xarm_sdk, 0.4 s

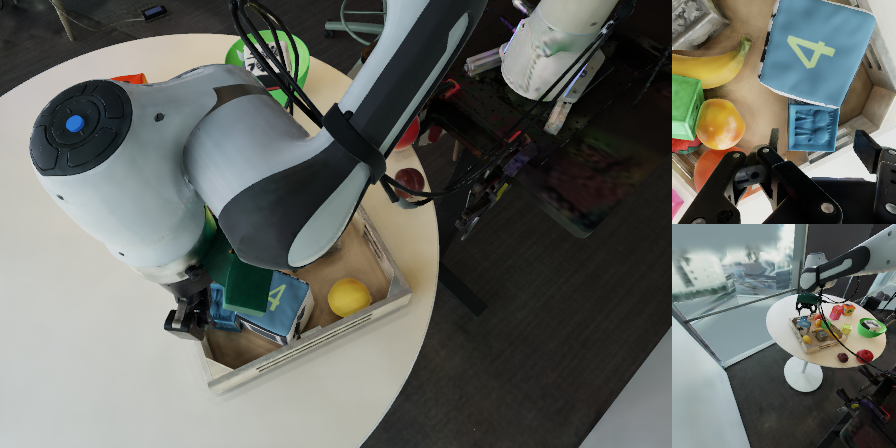R 747 -6 89, -1 0 -100, 75 66 0, 73. Camera 747 234 648, -30 -34 -89, -75 66 0
arm.set_servo_cartesian([747.2, -5.5, 89.1, -179.7, -0.5, 131.0])
arm.set_gripper_position(701)

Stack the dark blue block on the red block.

arm.set_servo_cartesian([749.9, -6.8, 45.5, -179.9, -0.1, 130.5])
